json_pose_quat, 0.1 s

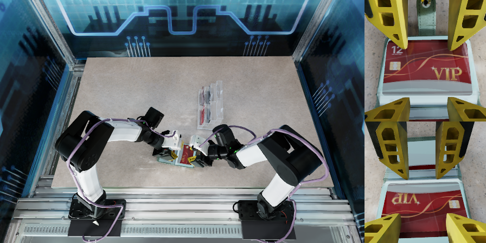R 215 -39 26, 17 80 -58, 98 -21 1, 41. L 227 26 18, -12 -68 -72, -98 18 0, 35. Camera -169 -12 933, 51 1 -86, 1 -100 -1
{"right": {"position": [0.215, -0.039, 0.026], "rotation": [0.287, -0.688, -0.560, -0.360], "gripper": 0.041}, "left": {"position": [0.227, 0.026, 0.018], "rotation": [0.285, 0.594, -0.713, 0.238], "gripper": 0.035}}

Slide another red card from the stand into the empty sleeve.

{"right": {"position": [0.216, -0.041, 0.024], "rotation": [0.280, -0.693, -0.561, -0.356], "gripper": 0.042}, "left": {"position": [0.228, 0.030, 0.023], "rotation": [0.288, 0.590, -0.715, 0.241], "gripper": 0.034}}
